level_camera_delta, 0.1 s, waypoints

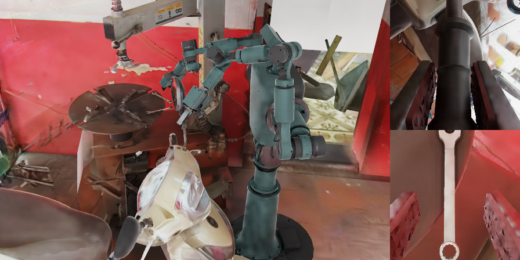R -164 1245 2262, -41 82 41, 71 0 71, 36. L -51 932 1419, -59 72 -36, -28 -60 -75, 19. Camera 1334, 0 56 83, 100 0 0

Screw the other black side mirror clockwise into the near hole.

R501501499500500500499 L512501504496525500481
